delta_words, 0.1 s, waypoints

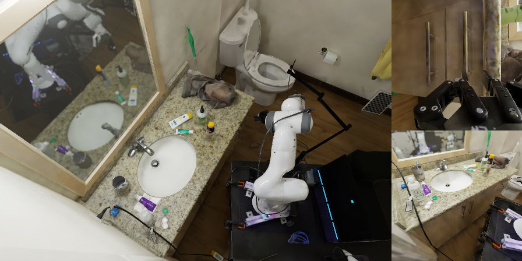R 412 1530 893, -92 36 17, -32 -92 21, 33. Camera 1484, -1 89 46, 100 1 0

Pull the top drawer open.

R left 40 down 20 away 10 cw 1 tipright 2 open 1
